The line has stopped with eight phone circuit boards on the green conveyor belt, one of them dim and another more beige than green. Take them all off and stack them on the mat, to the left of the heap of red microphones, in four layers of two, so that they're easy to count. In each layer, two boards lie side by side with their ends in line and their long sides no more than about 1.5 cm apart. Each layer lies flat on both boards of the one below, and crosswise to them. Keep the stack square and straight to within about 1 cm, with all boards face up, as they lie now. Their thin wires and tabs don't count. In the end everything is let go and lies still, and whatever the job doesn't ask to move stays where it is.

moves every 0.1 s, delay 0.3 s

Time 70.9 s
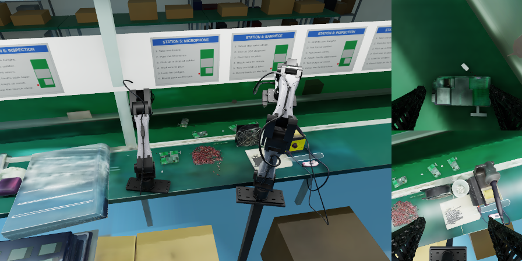C539 R594652481501589546600503491094 L418726547464592513540502592093

L503497505
L502497504
L502497504
L501497503
L501497503
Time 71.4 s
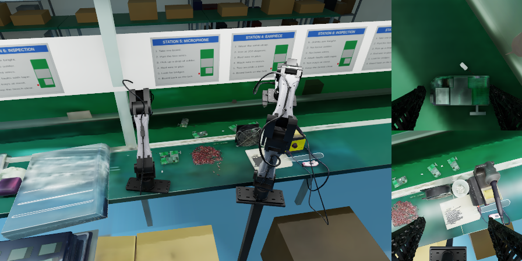C539 R594652481501589546600503491094 L418726548466593514541501591093

L501497503
L500497503
L500497503
L499497502
L498497502
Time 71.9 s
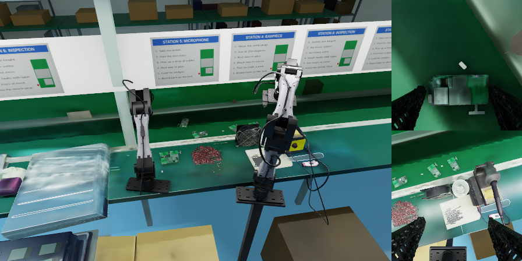C539 R594652481501589546600503491094 L419727548468593515542500591093

L490495500501497504500
L483495499501495505500
L484495499501495505500
L486495499501496505500
L487496500501496504500
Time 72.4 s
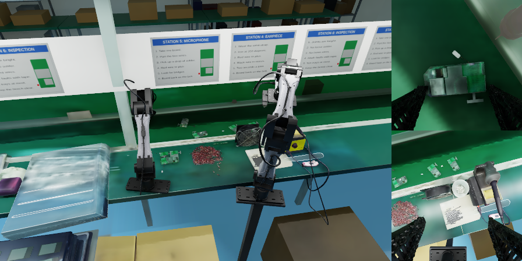C539 R594652481501589546600503491094 L423727549471594516545498589093

L490496500501497503500
L494497501
hold
hold
hold
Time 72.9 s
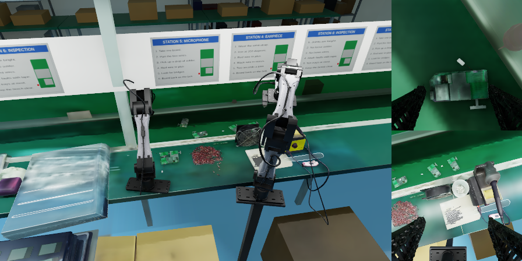C539 R594652481501589546600503491094 L420726549467593516543500590093

L502501500
L502501500
L502501501501500499500
L501501503
L501501504502500499500
L501501504
L501502503
L501501504
L501501503
L501501503
L502503502
L501503502
L501503502
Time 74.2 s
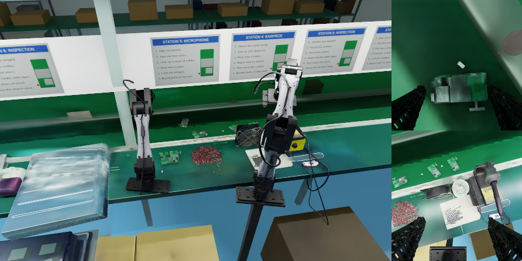C539 R594652481501589546600503491094 L420725549466593516542499591093

L502503502
L501502502
L501503502
L501503501
L501502501
L501503500
L500502499
L500502499
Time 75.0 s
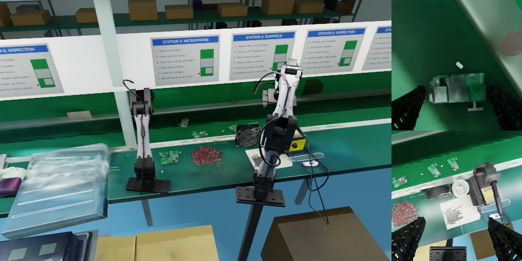C539 R594652481501589546600503491094 L420725550467593517542498591093

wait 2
L500503499499502501500
L500504499498503501500
L500506498498503501500
L500508497497504501500
L500508496497503501500
L501509495496503501500
L501509494496503501500
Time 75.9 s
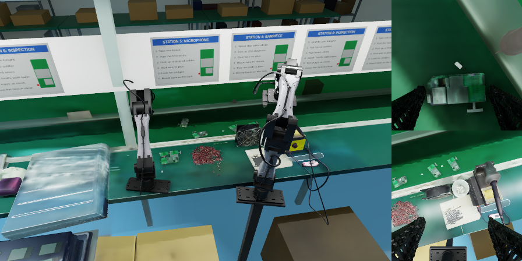C539 R594652481501589546600503491094 L420726550467593518542498591093

L501510494496502500500
L501510494496502500492
L501510494496502500492
L501510494496502500487
L501510495496502500490
L501511494496502500494
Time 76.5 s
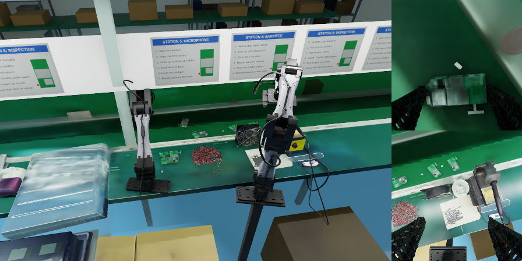C539 R594652481501589546600503491094 L420727550467593517543499590089

L501510493496501500500
L501510493496501500500
L501510493496501500500
L501509493496501500500
L501509493496501500500
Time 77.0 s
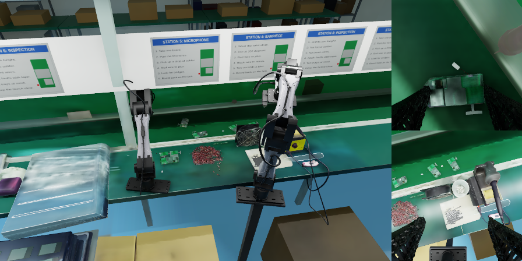C539 R594652481501589546600503491094 L420727551467593518544498590079

L501508493496501500500
L501507493497500500500
L501503493
L501499493
L501494493
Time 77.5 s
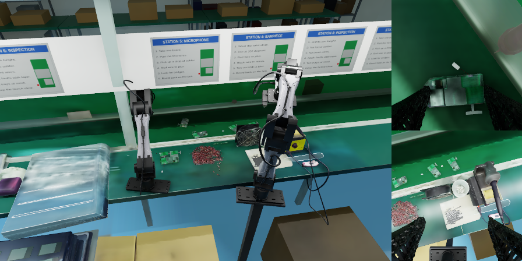C539 R594652481501589546600503491094 L420727550467593518545499589079

L501489494
L501486495
L500483496499500500500
L500484497
L500485498
L500485498
L500485498
L500485498
L500485498
L500486499
L500487501
L500488504
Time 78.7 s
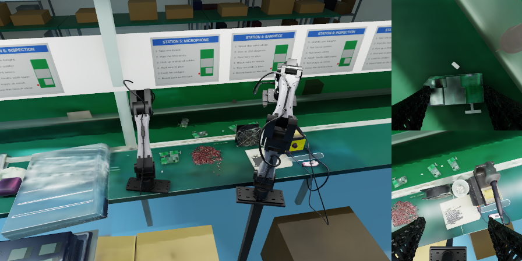C539 R594652481501589546600503491094 L420727550467593516545500589078

L499488505504500501500
L499488505504500501500
L499489505504500500500
L499490505504500500500
L500490505503500500500
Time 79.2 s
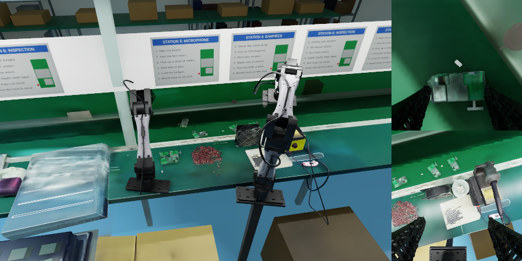C539 R594652481501589546600503491094 L420726548467593514545502589078

L500493504
L500496503
L500499502
hold
hold
L500500501501500500516
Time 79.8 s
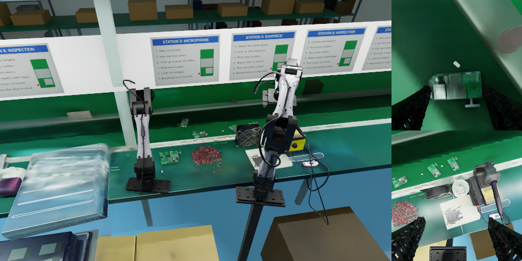C539 R594652481501589546600503491094 L420724549467593516545501589078

L500501501501500500516
L500503501501500500509
L499506501
L499507500
L500508500
L500508498
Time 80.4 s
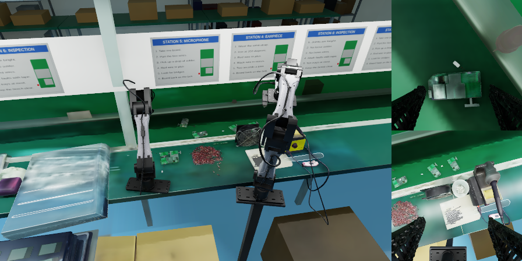C539 R594652481501589546600503491094 L420723549467593516545500589093

L500508497
L500509496
L500509496
L500509496
L500507497
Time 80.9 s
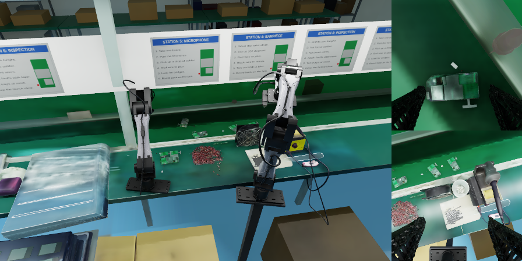C539 R594652481501589546600503491094 L420723550467593518545499589093

L499504499
L499502500
hold
hold
L500502499
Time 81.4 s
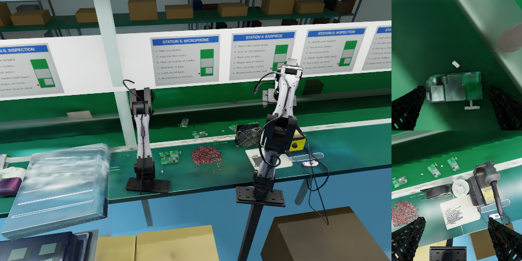C539 R594652481501589546600503491094 L420725549467593517545499589093

L500502499
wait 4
L500499499498500501460
L500496498498500501460
L497489503501501503460
L494483509504502505476
L483477512510504511485
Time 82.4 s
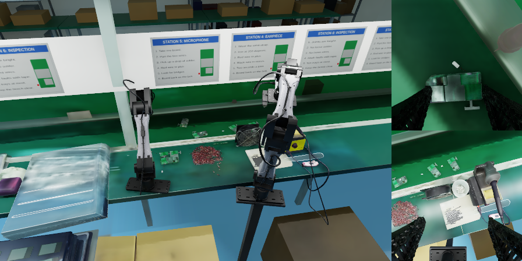C539 R594652481501589546600503491094 L420725549467593517545499589064

L472472515516505518500
L463473508519505524500
L458475505520504527500
L463484501516502524500
L470490502512501520500
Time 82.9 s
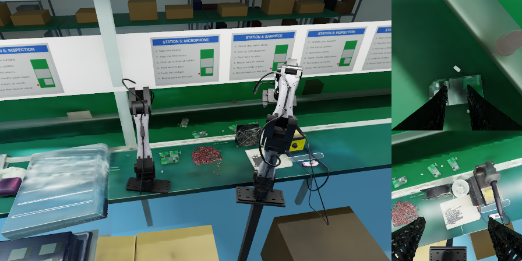C539 R594652481501589546600503491094 L417724549462589524549498587031

L480494505509500513500
L488497505506500509500
L492496506505499506500
L495498504504499504500
L495497503503498504500
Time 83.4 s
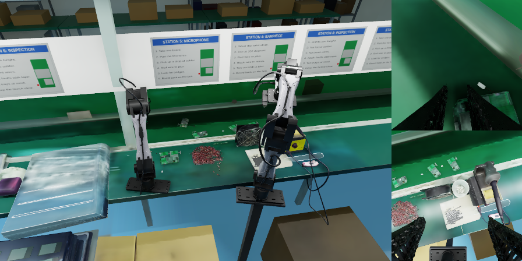C539 R594652481501589546600503491094 L408727543447578533553500585031

L496498502502498503500
L495496503502498503500
L496496503502498503500
L495496503502498503500
L495496503502498503500
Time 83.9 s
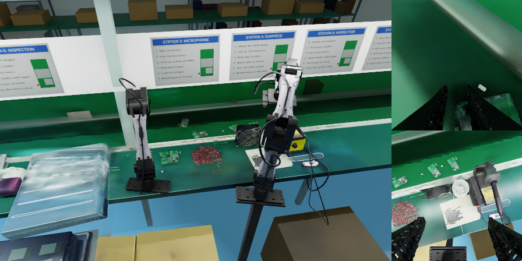C539 R594652481501589546600503491094 L407728544446576535554500584031

L496497503502499503500
L497498503
L499499502
hold
hold
L501502500
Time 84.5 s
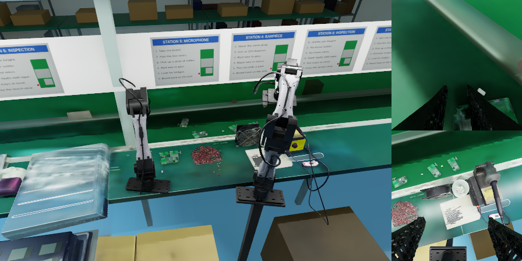C539 R594652481501589546600503491094 L406727544443574536553499585031

L501502500
L501503500
L501502500
L501502500
L501502500
L501502500
L501503500
L501505501
L501507501
L501509501
L501511500
L501512499
L501510498
L501509498
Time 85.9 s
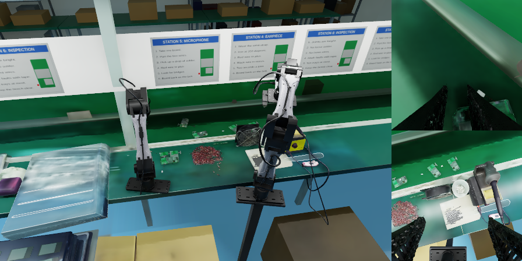C539 R594652481501589546600503491094 L406727545443573536553499585031

L501509497
L501509497
L502509496
L502509496
L501508496
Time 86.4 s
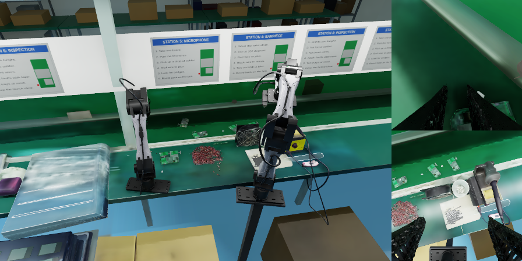C539 R594652481501589546600503491094 L406727545443573537553498585031

L501506498
L501502499
hold
hold
L503500501
L505500502
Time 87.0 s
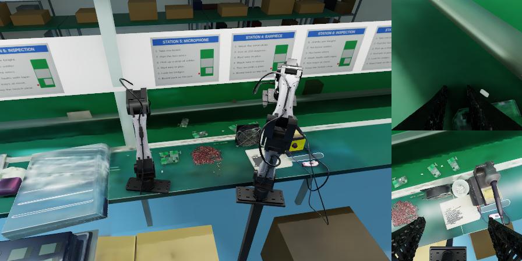C539 R594652481501589546600503491094 L406730544443574536553500585031

L511500504499502499500
L517500506499504499500
L525500508499506499500
L532500510499507499500
L536500511499508499500
L539501511499509499500
L543502511499510498500
L545502511499510498500
